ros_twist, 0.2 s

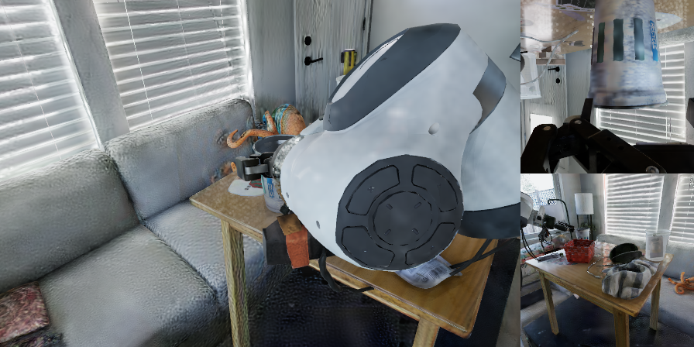R 494 295 121, 82 -46 -34, 50 87 2, 88. Camera 143 596 346, 71 -52 -48, -62 -78 -7

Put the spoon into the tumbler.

twist: {linear: {x: -0.025, y: -0.146, z: 0.112}, angular: {x: 0.20, y: 0.48, z: -0.06}}
gripper: {position: 0.077}
